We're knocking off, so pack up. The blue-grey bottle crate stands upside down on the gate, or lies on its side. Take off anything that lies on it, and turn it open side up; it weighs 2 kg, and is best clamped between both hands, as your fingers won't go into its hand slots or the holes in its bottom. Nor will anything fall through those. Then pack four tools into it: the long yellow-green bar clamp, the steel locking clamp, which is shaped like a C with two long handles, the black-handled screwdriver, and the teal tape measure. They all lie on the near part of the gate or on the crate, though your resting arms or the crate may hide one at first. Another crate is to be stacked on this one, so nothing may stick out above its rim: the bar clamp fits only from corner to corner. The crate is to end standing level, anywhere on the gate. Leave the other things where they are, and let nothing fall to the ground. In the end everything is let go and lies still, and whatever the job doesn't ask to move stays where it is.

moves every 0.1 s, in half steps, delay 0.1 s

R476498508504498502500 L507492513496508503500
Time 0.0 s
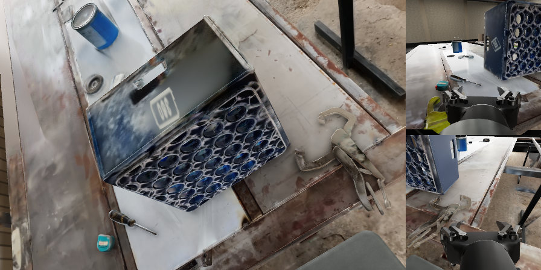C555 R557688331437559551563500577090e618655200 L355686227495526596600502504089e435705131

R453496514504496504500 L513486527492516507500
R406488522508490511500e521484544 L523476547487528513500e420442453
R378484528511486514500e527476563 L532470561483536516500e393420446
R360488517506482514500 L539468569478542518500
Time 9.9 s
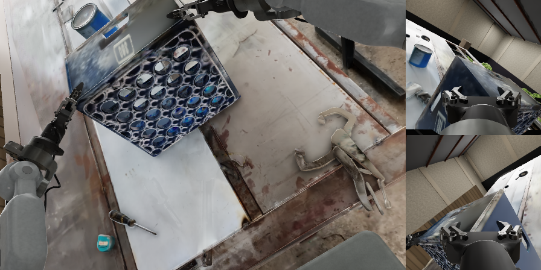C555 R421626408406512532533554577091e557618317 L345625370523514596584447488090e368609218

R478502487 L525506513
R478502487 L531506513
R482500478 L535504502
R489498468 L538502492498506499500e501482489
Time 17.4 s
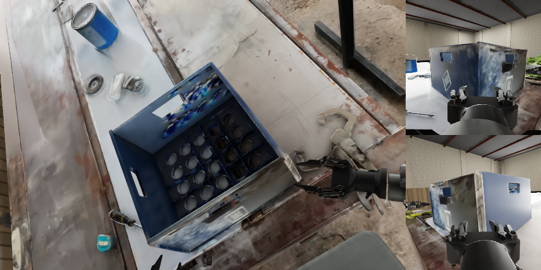C555 R475693310402504522522503598056e621640265 L383687259536510593593507463062e403668115

L404508508474520547500
L404512517474522547500
L402512518472522546500
L403512519472522546500
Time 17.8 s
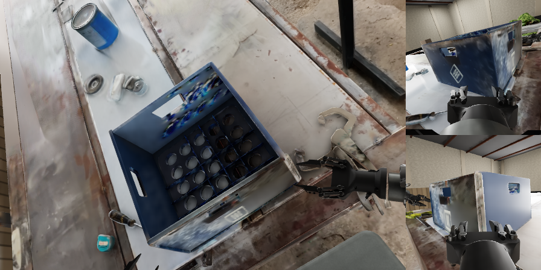C555 R475693310402504522522503598056e621640265 L365690262542541581579527445062e385657125

L403510519474522547500
L404510517474522547514
L405506520472524546500
L407504520472524546500
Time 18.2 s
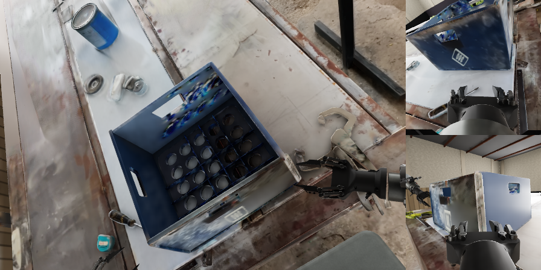C555 R475693310402504522522503598056e621640265 L347692265536570562556537426073e370643140

L409504521472524546493
L411504518471524544495
L412506519471526544500
L412508519470526543505
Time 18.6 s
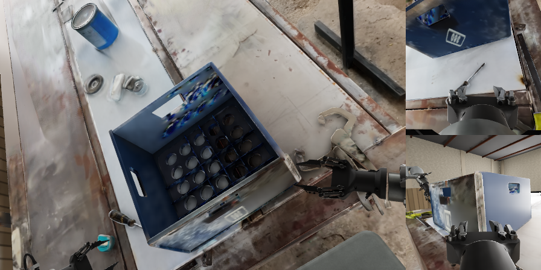C555 R475693310402504522522503598056e621640265 L330693270519589541528535411069e362630158

L415508518468526542506
L418506517470526541509
L421506514471524539507
L438506512478518529506e503458566
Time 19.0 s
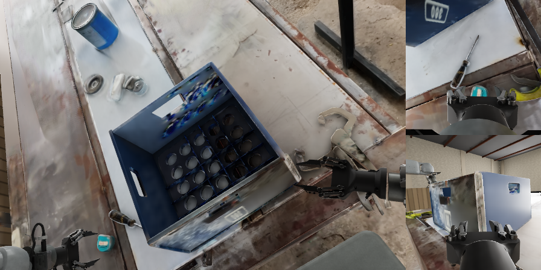C555 R475693310402504522522503598056e621640265 L314695273496598519502519402078e359620175

L456504512485514521500e504466549
L471500499491506513500
L493498501
hold
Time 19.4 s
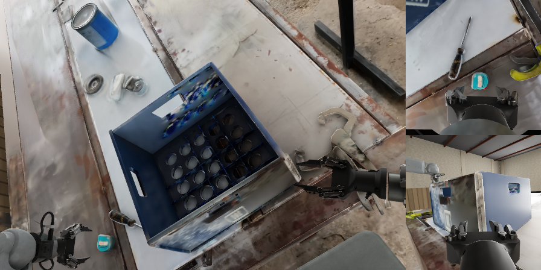C555 R475693310402504522522503598056e621640265 L308695275487598513495512401081e360616182

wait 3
L497520505
L496540507500498500500
L495564506
L491574509
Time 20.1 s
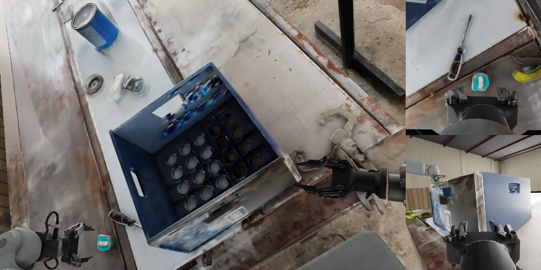C555 R475693310402504522522503598056e621640265 L308702276487598513496513401081e359617184

L492568507498498499500
L492556503
L491544504
L492542503
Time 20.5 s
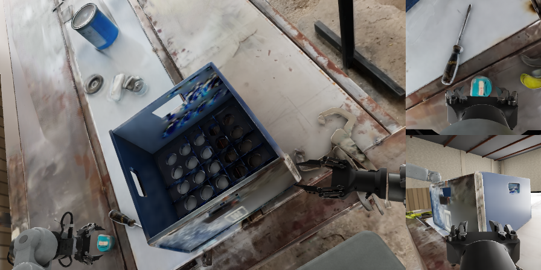C555 R475693310402504522522503598056e621640265 L307713278488598513496513401081e359620188

L495524502500498500460
L496508498500498500460
L497500501500500500460
L499500502500500500460
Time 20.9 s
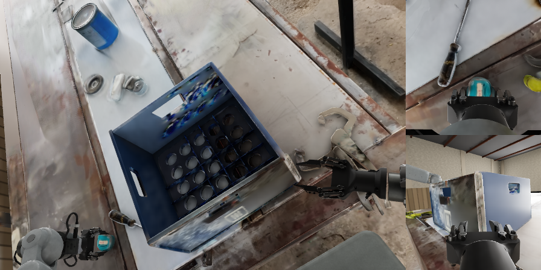C555 R475693310402504522522503598056e621640265 L306717278487598513497512401056e358621189

L499500502500500500460
L500500500500500500460
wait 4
R518486496 L500474500
R538472492 L500450500
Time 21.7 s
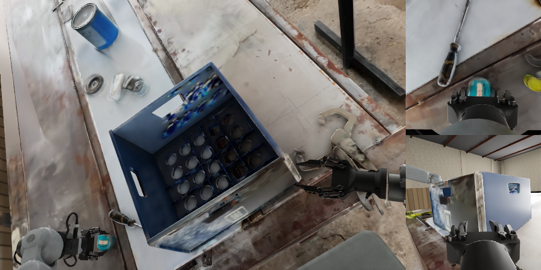C555 R475693309402504520520503598056e622640261 L306716277488599512497512401056e359620189

R560462501511492492500 L500416504
R571464506521484484500 L502398505
R559480525533480479500 L506386510
R541502530538476474500 L510384512504502500490
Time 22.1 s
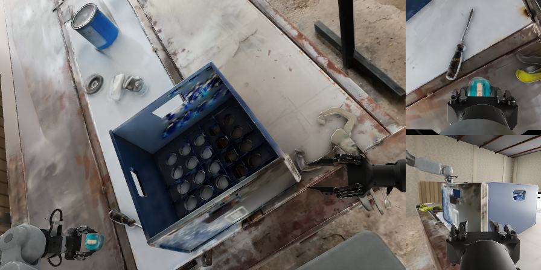C555 R485687307401512508507489599056e625640247 L306698277488599512497511401056e360615187

R529508528539472471500 L526382520510504498490
R523508525540470473500 L538382523513504496490
R521506524540468473500 L563392531517508493490
R521508521539468472500 L578398537520510492490e513464471
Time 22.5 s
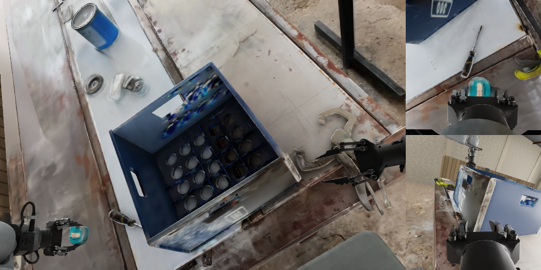C555 R491690311406532492480464591056e625641250 L314675281492598520495519402056e361610183

R520504523539470472500 L599410543523512489490e513468466
R521504521539470472500 L608418548526512488490
R519504521539468472500 L618430546524512488490
R519504521538466474500 L622430548524510488490
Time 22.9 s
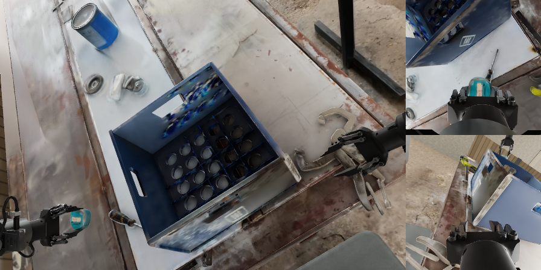C555 R495693313418554484452449571056e623642258 L335659290502593536491536407056e363605177

R519506521538468474504 L629434547517504493490
R519506521539468472500 L631444541509500496490e517458502
R518504518539468472507 L640456537496494500490e528434525
R515504519539466475505 L639468527487486504490
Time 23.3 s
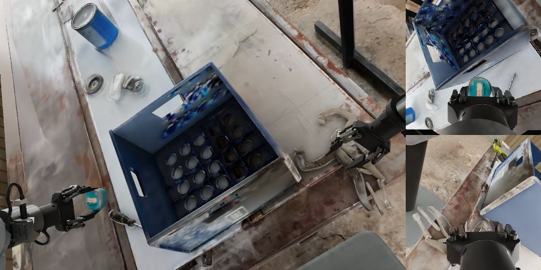C555 R500695317435574484427446542060e620641267 L361648299506590542496542410056e367598179

R516504517538466474508 L644482521477480506490
R517506515537468471506 L643488518469474509490
R515506514539466472509 L634512518468474511490e587398608
R515506514539466472506 L624534520470474512490e598412612
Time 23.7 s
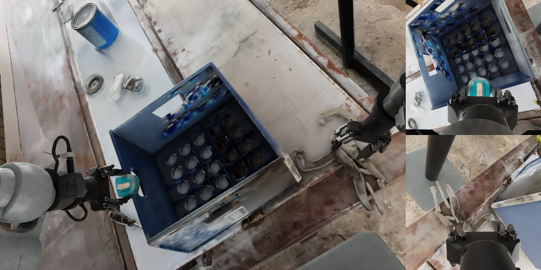C555 R504698320455589492411455509069e617640274 L390647303496597523511524403056e377583194

R517506515538468474509 L576574514478480509490
R516506513538466474506 L546602512484488505490
R517506511536468473508 L514622503490492502490e509510549
R515506510533470474505 L505624503e501516538
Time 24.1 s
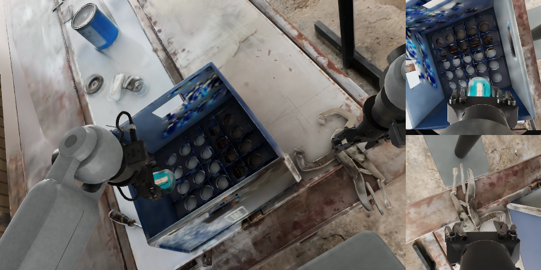C555 R508700323473596509406476478078e614639278 L401665307490599511521513403056e386577211

R512504508525476481506 L492622498
R508502506518482487500 L497624496
R504500504511492492500 L497620496
L495618497
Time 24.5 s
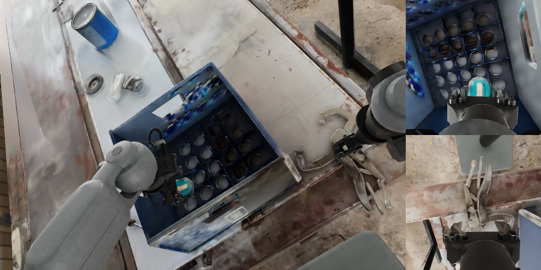C555 R510701324481596520408490463084e613638281 L400689308489599511522513403056e385583218

L496598498e500524536
L499578497e509512531
L499554497
L500546496
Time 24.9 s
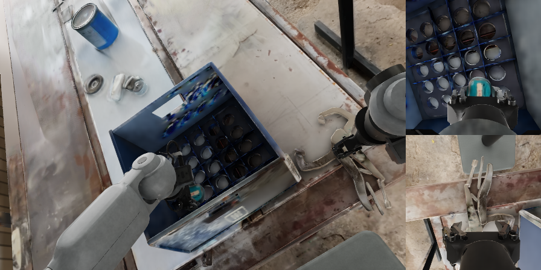C555 R510701324482596520407490463084e613638281 L399706308489599511522513403056e384588225

L502524496500502500522
L501508498500502500522e509494504
L500500500500500500519e510490503
L499500497500500500506
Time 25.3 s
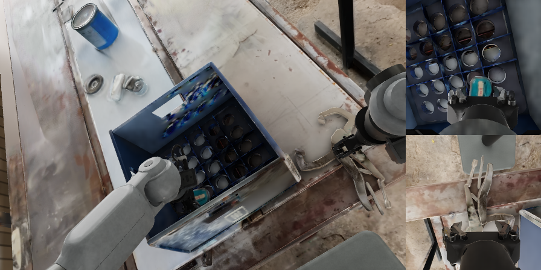C555 R510701324482596520407490464084e613638281 L400709308490599511521513403076e384589226

hold
hold
hold
hold
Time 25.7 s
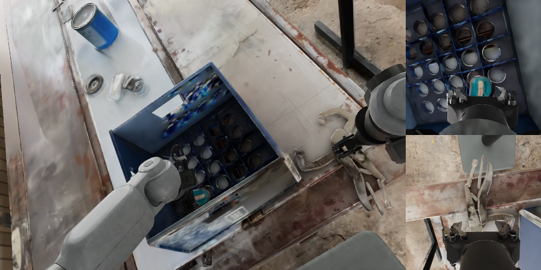C555 R510701324482596520407490464084e613638281 L400709308490599511521513403076e384588225

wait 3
L498476504
L496452507
L494410513
L496382512e535438466
L496358512e541432458
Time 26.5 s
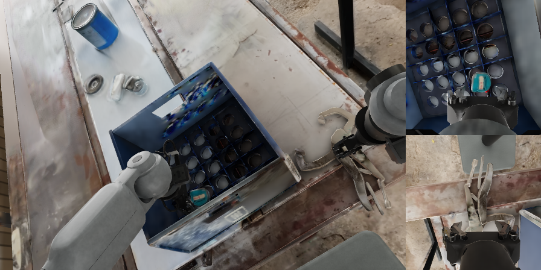C555 R510701324482596520407490464084e613638281 L399694308490599510521512403076e387582221

L491354504
L493352505
L497352505
L482362487500498500500
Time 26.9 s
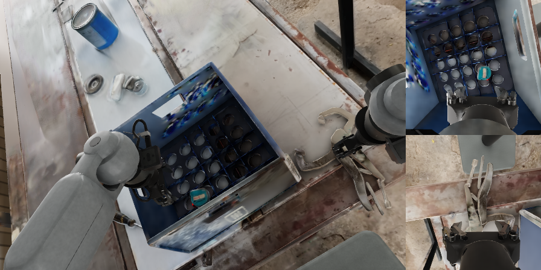C555 R510701324482596520407490464084e613638281 L398665307490599509521511403076e393571211

L468372466
L438428431498498495500
L419478403495498493500
L413516384491496491500
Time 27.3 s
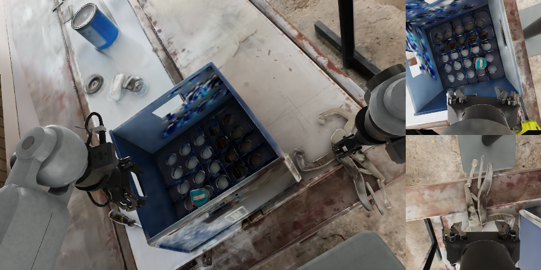C555 R510701324482596520407490464084e613638281 L387649294492599507522509403076e393568197

L421522386493498492500e474512409
L419526385493494492500e482512411
L419528385493490492500
L418534387498482490500
